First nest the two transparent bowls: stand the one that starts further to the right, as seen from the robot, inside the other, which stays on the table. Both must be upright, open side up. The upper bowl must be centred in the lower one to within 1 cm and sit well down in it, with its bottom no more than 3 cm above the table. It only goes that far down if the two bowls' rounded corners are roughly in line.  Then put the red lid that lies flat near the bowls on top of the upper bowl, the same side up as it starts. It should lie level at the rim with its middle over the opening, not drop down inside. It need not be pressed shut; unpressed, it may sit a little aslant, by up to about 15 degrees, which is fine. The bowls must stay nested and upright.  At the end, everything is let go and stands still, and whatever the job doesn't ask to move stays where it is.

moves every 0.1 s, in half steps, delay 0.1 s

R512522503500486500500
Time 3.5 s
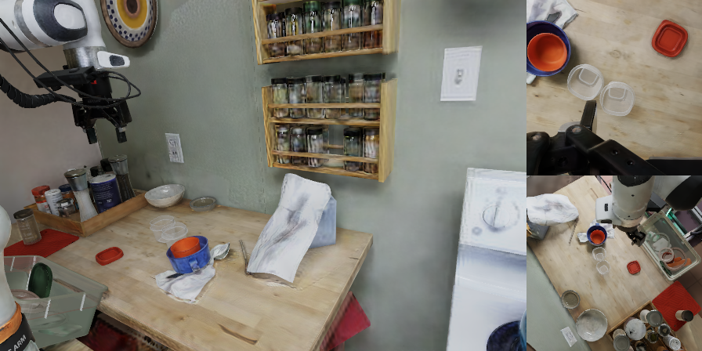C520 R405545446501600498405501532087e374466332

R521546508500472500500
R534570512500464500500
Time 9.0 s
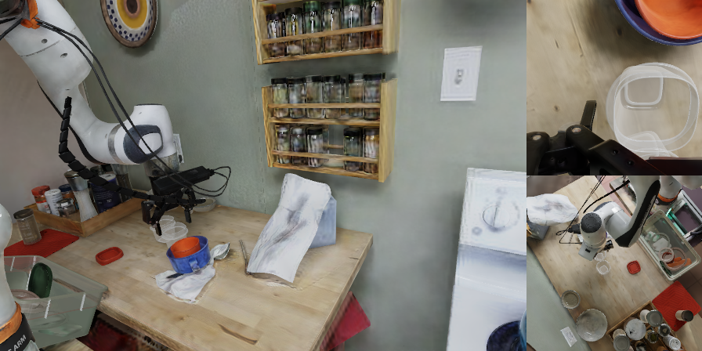C520 R432611456500600500425500433087e396468376

R497500501500500500460
R497500501500500500460
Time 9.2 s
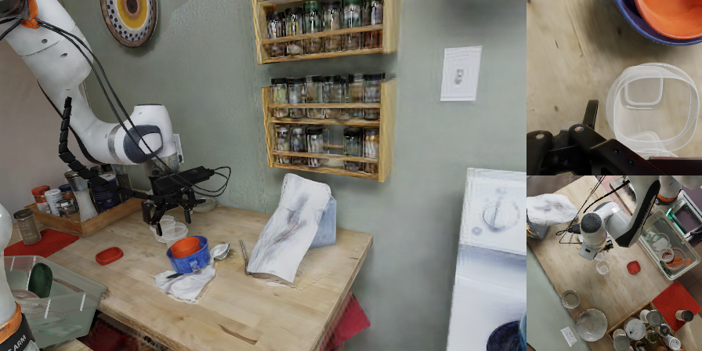C520 R432611456500600500425500433079e396468376

R497500501500500500460
R497500501500500500460
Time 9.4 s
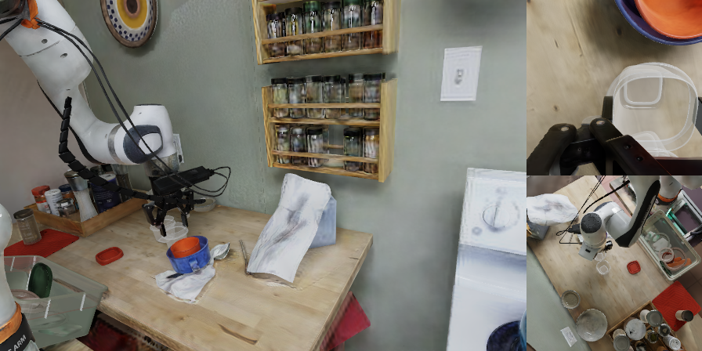C520 R432611456500600500425500433062e396468376

R497500501500500500460
R497500501500500500460
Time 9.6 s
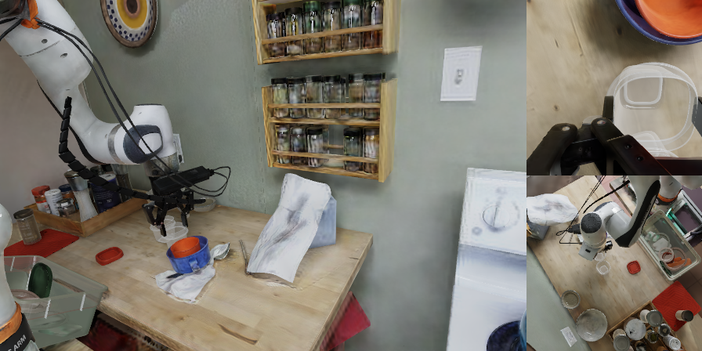C520 R432611456500600500425500433062e396468376

R497500501500500500460
hold
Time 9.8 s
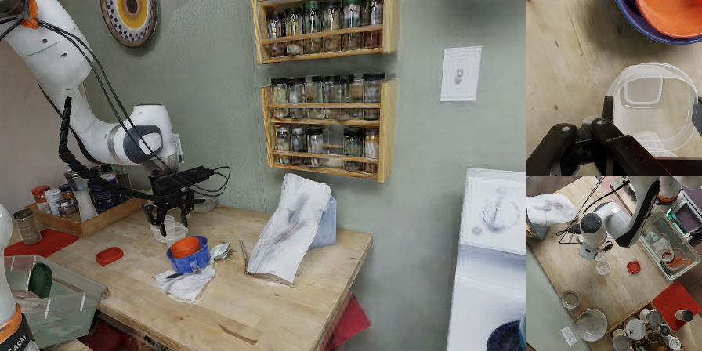C520 R432611456500600500426500433062e396468376

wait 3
R500476500
R501452498
R502412496500498500490
R501378489497494501490
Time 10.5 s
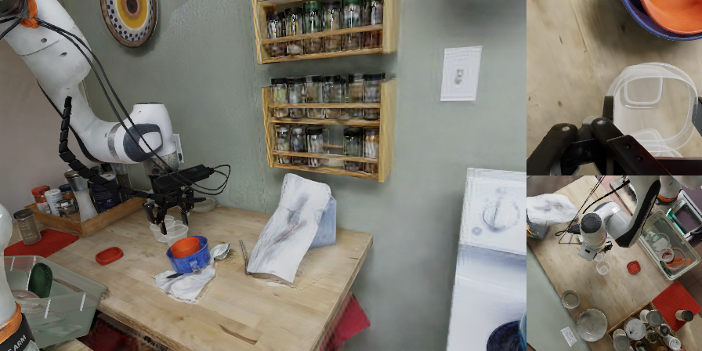C520 R432610457500600501426501433062e396468375

R488360497497486501490
R476356504497480501490
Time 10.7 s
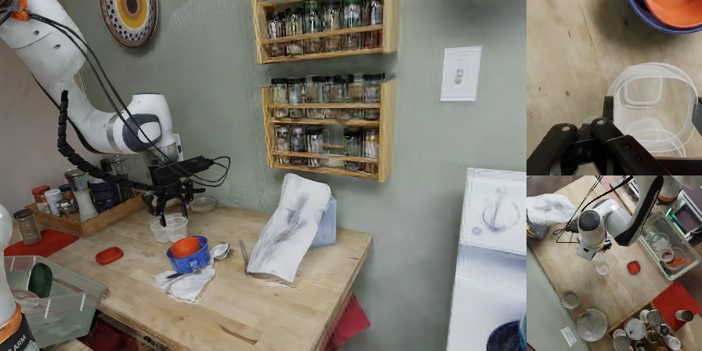C520 R432603458500600501426501432062e394467371

R457396521497474501490
R445438531497474501490
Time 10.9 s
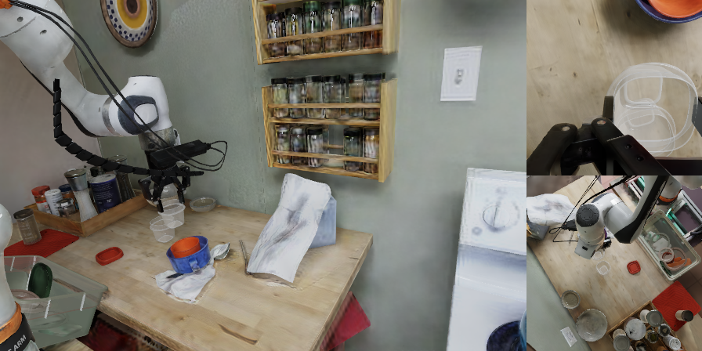C520 R431593460500600502429501429062e392465366

R450474530496478500490
R457498526495478502490
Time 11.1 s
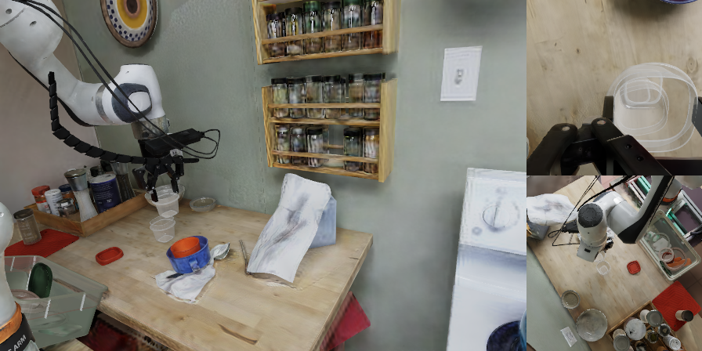C520 R427587463501600503434502425062e390465363

R467506522493478501490
R478506518493482501490
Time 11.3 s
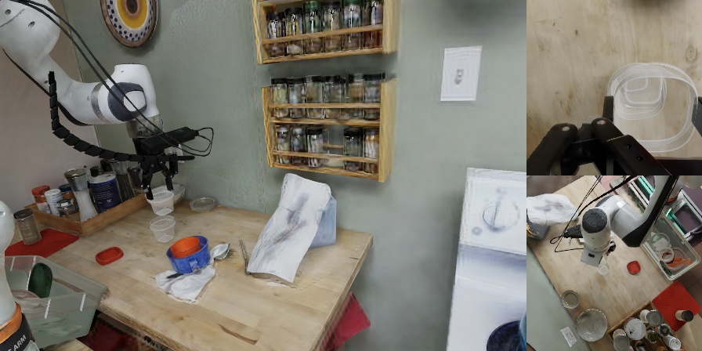C520 R423587466501600503438502422062e390465364

R486510515493480501490
R489510513495478502490
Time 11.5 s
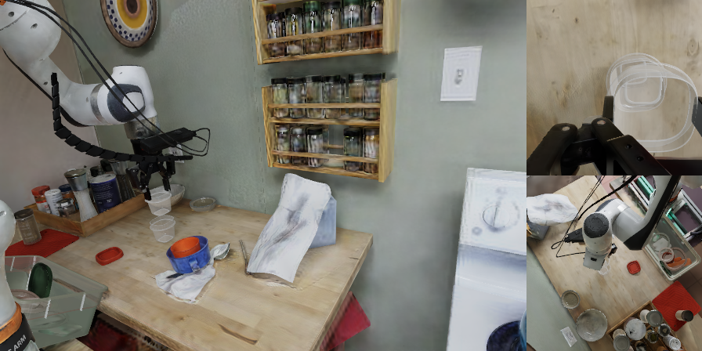C520 R420588468500600502442502419062e390465367

R494510508495480502490
R496510505496482500490
